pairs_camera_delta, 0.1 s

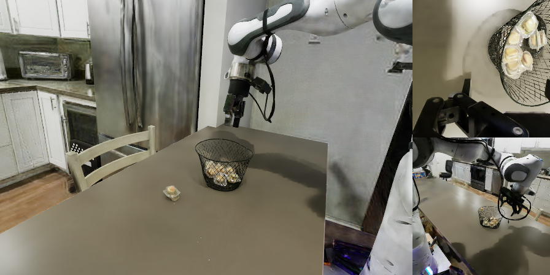R 91 -38 853, -19 98 8, -42 0 -91, 89. Camera 400, 6 -94 -33

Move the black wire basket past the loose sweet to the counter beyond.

position x=+0 y=-1 z=+1 rotation rx=-0.1 ry=+0.8 rz=-0.3
